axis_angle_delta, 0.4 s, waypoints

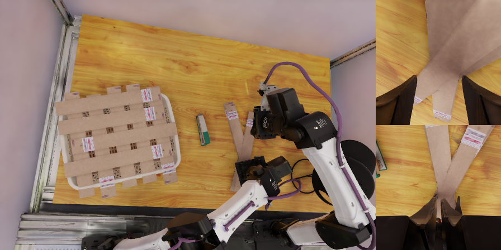R 373 -163 160, 23 1 -97, 8 -100 1, 5. L 263 -193 34, 3 -32 -95, -23 92 -32, 56. Camera 302 198 827, 13 -19 -97, -2 -98 19

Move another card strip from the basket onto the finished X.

right position: 0.0 0.1 -0.1; rotation: 0.01 0.32 0.95 0.8; gripper: 0.4
left position: 0.0 2.9 3.8; rotation: 0.24 0.27 0.93 5.0; gripper: 5.7
